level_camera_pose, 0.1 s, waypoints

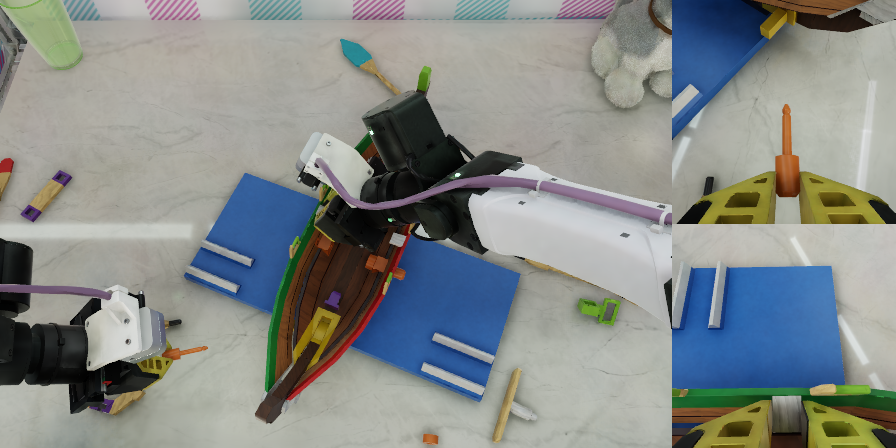R -24 619 339, -64 72 27, 40 1 92, 14. L -208 628 165, 68 71 16, 24 0 -97, 11. Camera 714, -2 89 46, 100 2 0
R494655335436572527540501592014 L448657291568571516524500403011

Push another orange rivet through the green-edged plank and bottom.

R494655335436571528540500592000 L448657291569571515524498403000
